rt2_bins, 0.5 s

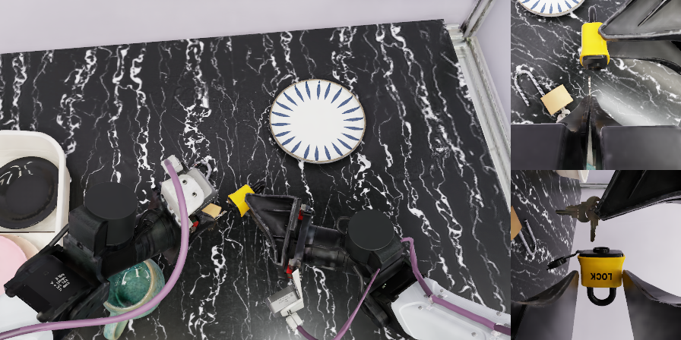R 291 -43 184, 33 94 -11, 3 11 99, 47. L 280 28 190, 46 -75 -47, -85 -53 0, 2. Camera 55 -33 847, 41 -2 -91, -9 -100 -1

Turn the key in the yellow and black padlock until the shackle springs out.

0 128 128 128 128 128 128 254 128 127 130 128 128 128 255
